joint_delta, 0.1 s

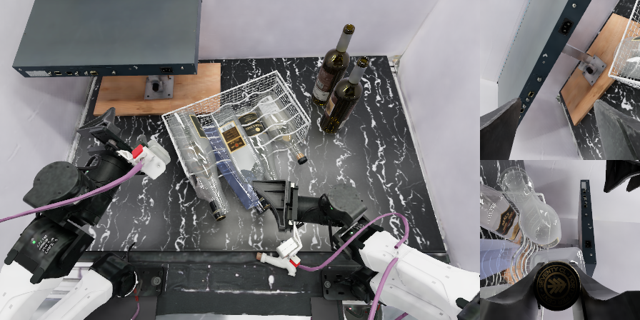R joints 37 62 12 45 -46 -96, 193 -35 190, 11 99 -8, -3 8 100, 26. L joints -28 38 45 -12 -9 57, 276 227 327, 95 -30 -9, -23 -50 -84, 77. Camera -9 -7 789, 42 2 -91, 1 -100 -2

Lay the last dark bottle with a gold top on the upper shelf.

R490531515532471495474
